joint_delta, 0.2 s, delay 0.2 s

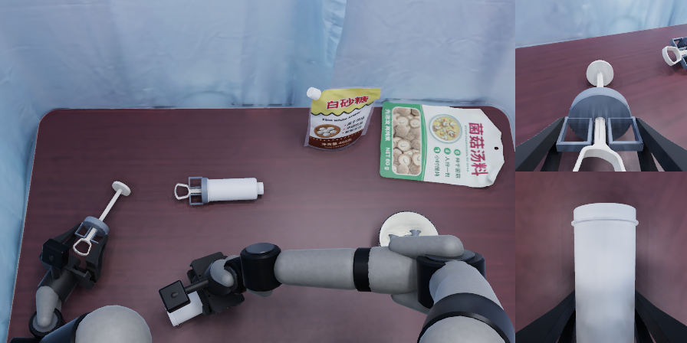R joints -34 16 -87 -93 -6 35 -39, 237 129 24, -20 37 -91, 89 45 -1, 43. L joints 5 59 -42 -67 55 -57 -22, 359 351 40, 90 -39 -19, -40 -92 0, 56. Camera 20 24 1166, 39 0 -92, 0 -100 0

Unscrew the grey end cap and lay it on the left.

R500499500500500500500522 L501503499497499503503521
